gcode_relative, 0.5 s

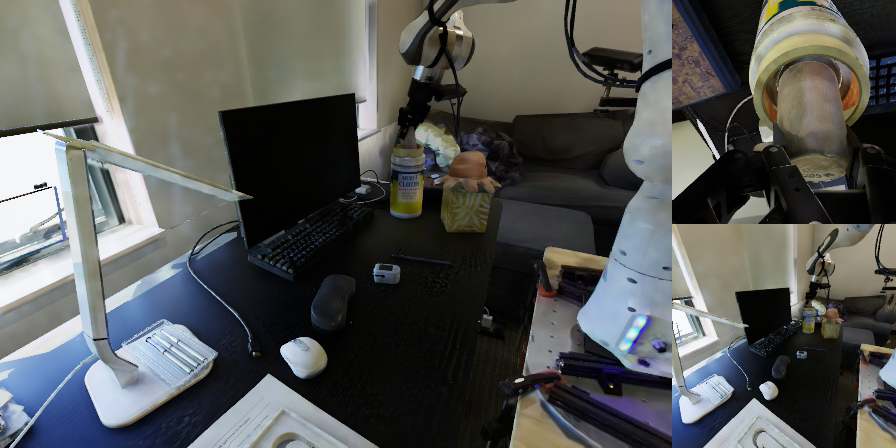R 567 -414 269, 30 -7 -95, 22 98 0, 42. Camera 165 633 482, 50 -76 -43, -85 -53 -4

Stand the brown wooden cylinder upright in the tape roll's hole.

G91 G1 X0.6 Y1.3 Z-0.6 A-0.2 B0.0 C0.1 S9.1
